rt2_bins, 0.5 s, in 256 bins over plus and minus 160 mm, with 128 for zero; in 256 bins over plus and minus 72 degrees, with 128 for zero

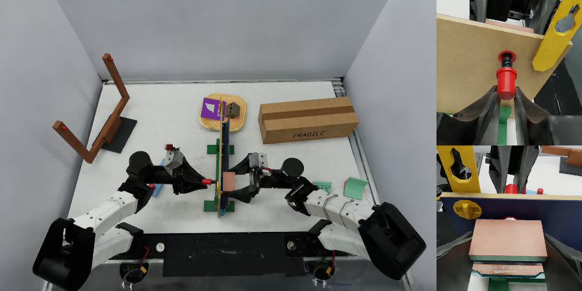R 159 -14 188, 3 100 2, 100 -3 0, 64. L 162 64 185, -3 -100 -3, -97 3 22, 16. Camera -161 5 959, 51 1 -86, -1 -100 -2

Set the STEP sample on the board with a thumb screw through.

0 128 128 128 128 128 128 191 128 123 128 128 129 128 255
